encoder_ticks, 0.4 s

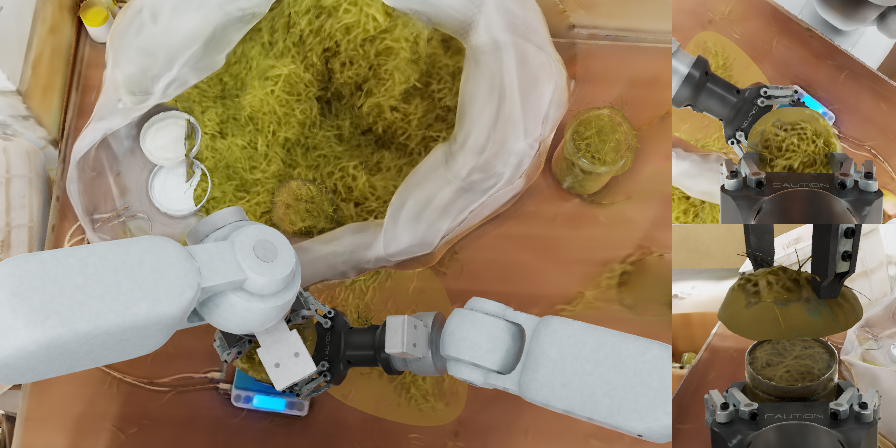R joints -150 -41 86 115 63 8 -18, 313 86 85, -3 90 -43, 100 3 0, 84. L joints 91 67 -75 -121 -48 8 56, 312 69 186, 0 -1 -100, -58 82 -1, 73. Camera 133 -27 1250, 29 3 -96, 10 -100 0
344,1576,3024,3361,2768,2135,1848,84,3083,2811,1192,667,1501,2139,2687,73

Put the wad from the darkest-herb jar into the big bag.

345,1576,3021,3360,2768,2130,1848,73,3078,2810,1190,671,1500,2136,2695,72
